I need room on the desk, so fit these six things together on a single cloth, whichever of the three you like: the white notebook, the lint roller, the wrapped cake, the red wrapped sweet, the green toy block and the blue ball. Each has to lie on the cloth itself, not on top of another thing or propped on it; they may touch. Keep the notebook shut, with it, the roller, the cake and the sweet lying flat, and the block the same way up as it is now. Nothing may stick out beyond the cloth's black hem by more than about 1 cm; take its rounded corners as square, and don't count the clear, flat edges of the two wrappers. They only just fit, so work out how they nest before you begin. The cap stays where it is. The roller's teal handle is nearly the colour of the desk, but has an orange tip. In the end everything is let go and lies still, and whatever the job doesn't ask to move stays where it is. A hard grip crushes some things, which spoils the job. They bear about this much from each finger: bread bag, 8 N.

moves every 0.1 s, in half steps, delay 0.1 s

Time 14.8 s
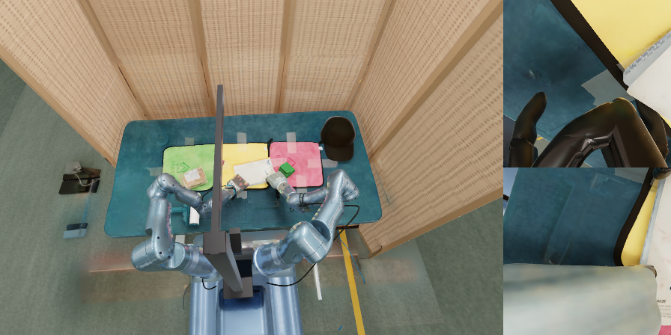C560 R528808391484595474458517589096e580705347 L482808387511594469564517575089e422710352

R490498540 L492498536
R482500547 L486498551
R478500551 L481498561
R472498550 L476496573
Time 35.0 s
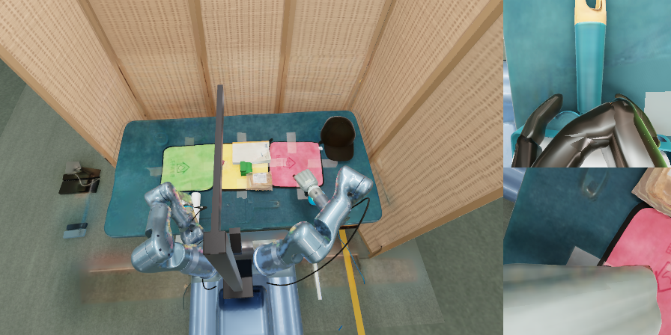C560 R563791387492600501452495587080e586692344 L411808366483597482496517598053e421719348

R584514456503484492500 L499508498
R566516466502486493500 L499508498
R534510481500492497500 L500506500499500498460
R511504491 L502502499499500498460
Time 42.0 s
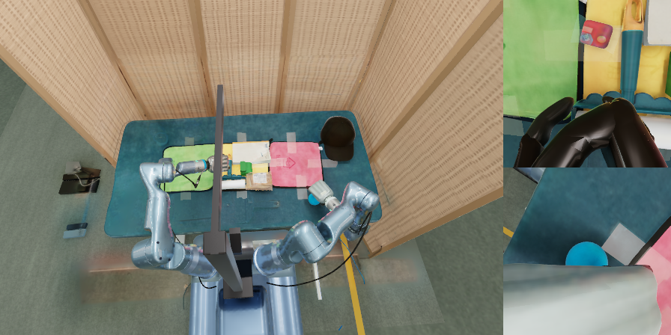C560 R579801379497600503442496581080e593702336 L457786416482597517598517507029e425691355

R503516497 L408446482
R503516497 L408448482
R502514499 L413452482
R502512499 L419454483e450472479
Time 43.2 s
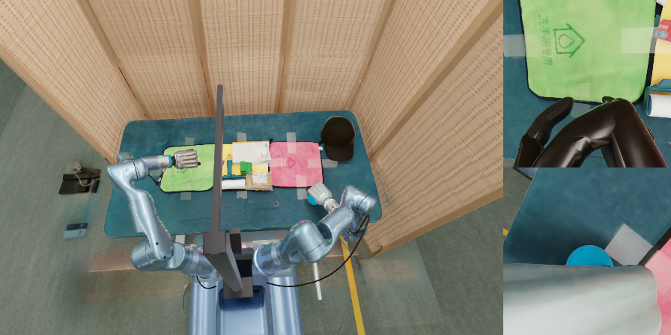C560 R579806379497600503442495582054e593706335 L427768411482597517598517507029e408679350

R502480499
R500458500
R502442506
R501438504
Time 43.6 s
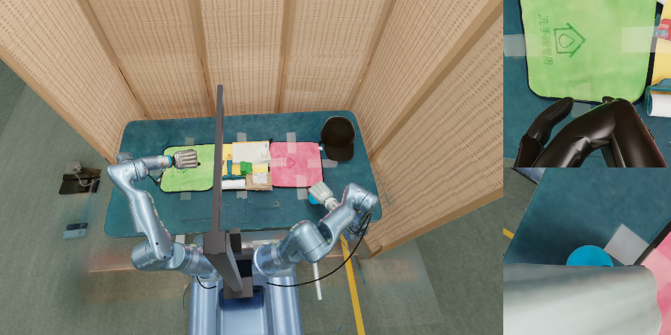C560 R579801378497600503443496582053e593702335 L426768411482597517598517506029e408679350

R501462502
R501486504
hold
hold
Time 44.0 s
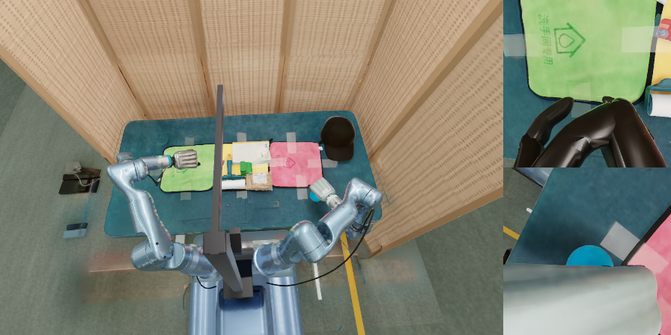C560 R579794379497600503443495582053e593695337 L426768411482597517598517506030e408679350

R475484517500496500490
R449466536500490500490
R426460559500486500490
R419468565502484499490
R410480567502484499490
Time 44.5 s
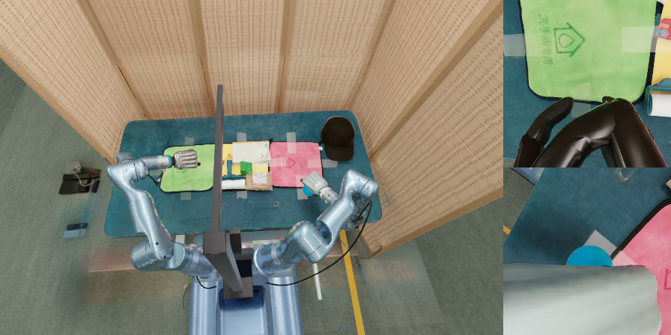C560 R568789386497600503437496577053e588689342 L426768411482597516598517506030e408679350

R410488567500484500490
R406496568500482500490
R407498570500482500490
R405500567500482500490
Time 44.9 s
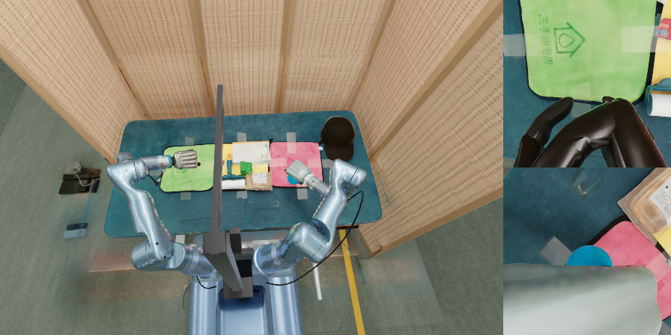C560 R550787400496600502428496570053e578686350 L426768411482597516598517506030e408679350

R407498567502482499490
R406500566500484500490
R406502566500484500490
R411508562500482500490
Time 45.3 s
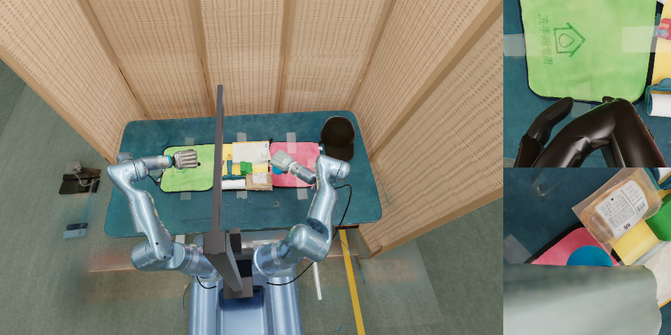C560 R532787414496600502421496561053e567688356 L426768411482597516598517506030e408679350

R414514556502482499490
R435534541502486499490
R451550526500490500490
R480564507
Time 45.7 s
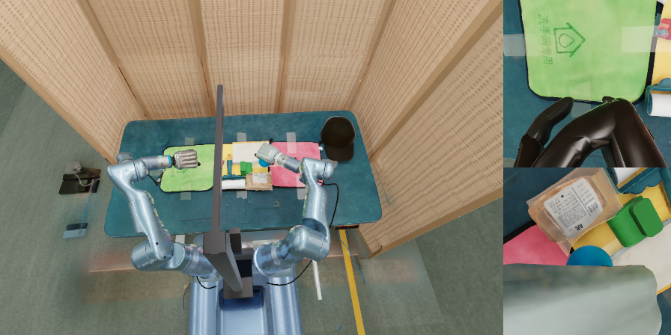C560 R517791425495600502415494553053e558696359 L426768411482597516598517506030e408679350

R496566498
R502552496
R502536496
R500524497
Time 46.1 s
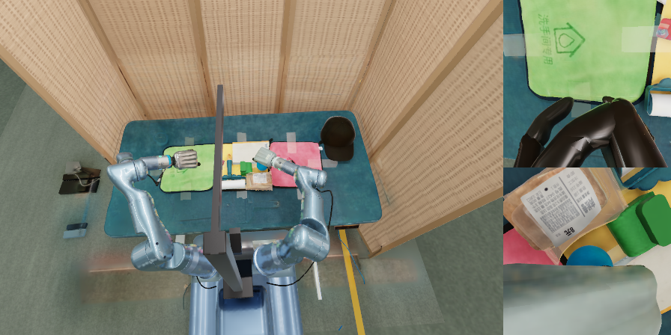C560 R515801425495600502414495552053e555708357 L426768411482597516598517506030e408679350

R500520497
R500512500499500498524
R503506500499500498524
R503502500500500500514
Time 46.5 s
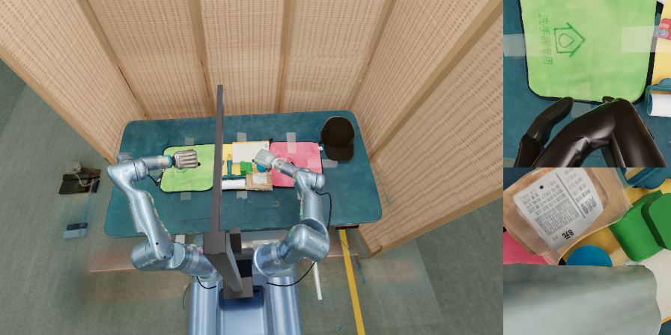C560 R515804425495600501414495552060e555711356 L426768411482597516598517506030e408679350

R500500500500500500506
hold
hold
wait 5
R500468500
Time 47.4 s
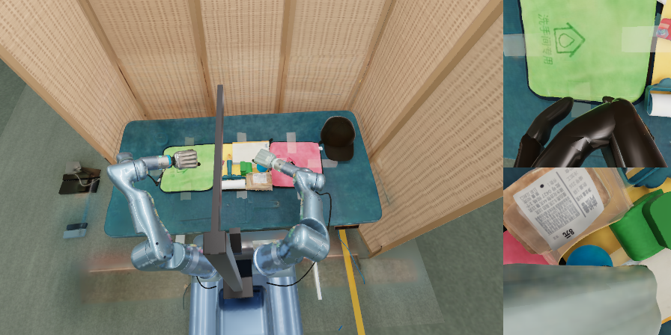C560 R515804425496600501414496552066e555710357 L426768411482597516598517506030e408679350

R500436497
R515406490
R527398474
R543406458
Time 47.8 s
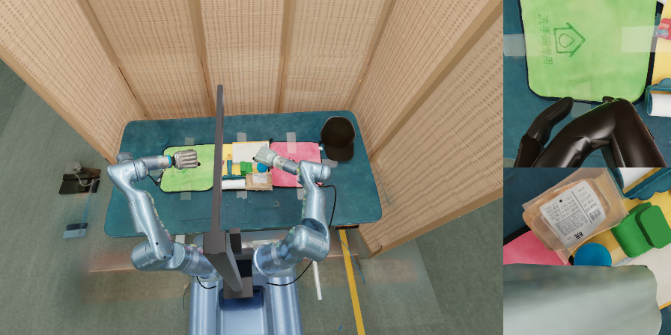C560 R517793421496600500414497551067e558696358 L426768411482597516598517506030e408679350

R550412448
R557420440
R554418440
R551422443
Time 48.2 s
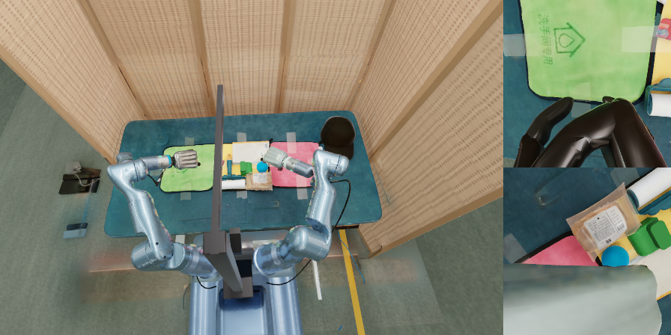C560 R527776409496600500414496552067e565677354 L426768411482597516598517506030e408679350

R551426445
R541442456
R534454466e528458462
R518476481e519478476
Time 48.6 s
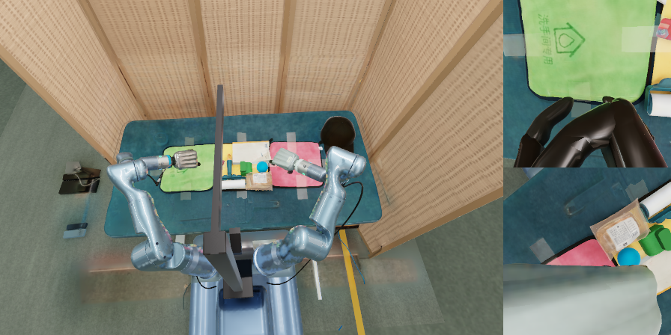C560 R535763398496600501414496551067e571664347 L426768411482597516598517506030e408679350

R509492495
hold
hold
hold
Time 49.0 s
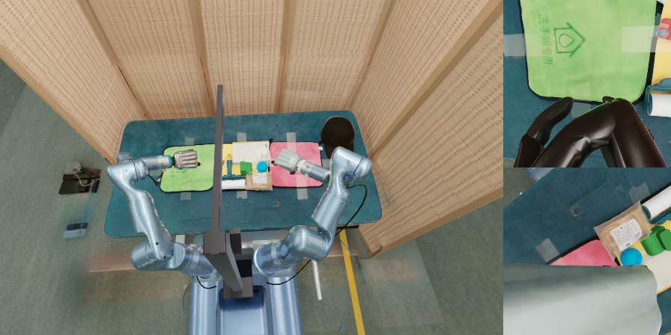C560 R537761397496600501414496552067e573662344 L426768411482597516598517506030e408679350

hold
hold
hold
hold
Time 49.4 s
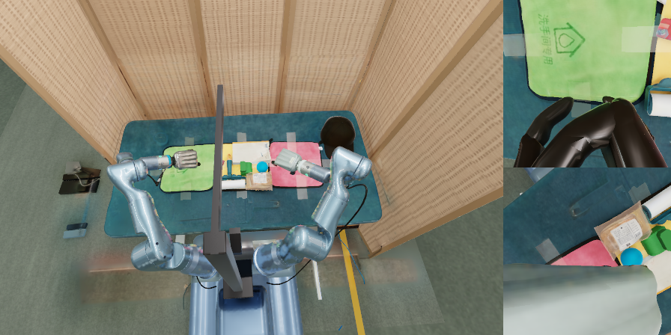C560 R537761397496600501414496552067e573662344 L426768411482597516598517506030e408679350

hold
hold
hold
hold
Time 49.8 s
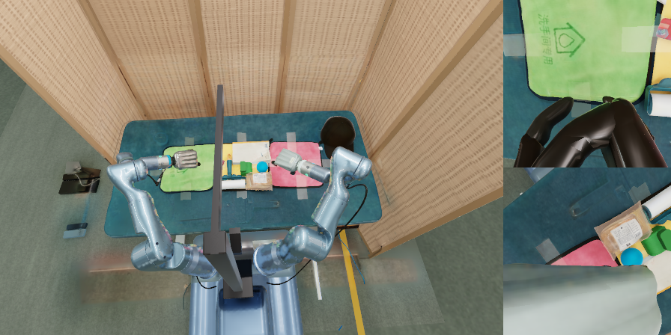C560 R537761397496600501414496552067e573662344 L426768411482597516598517506030e408679350

hold
hold
hold
hold
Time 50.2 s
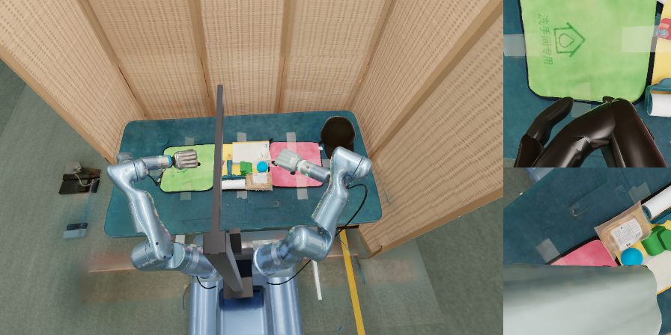C560 R537761397496600501414496552067e573662344 L426768411482597516598517506030e408679350

done
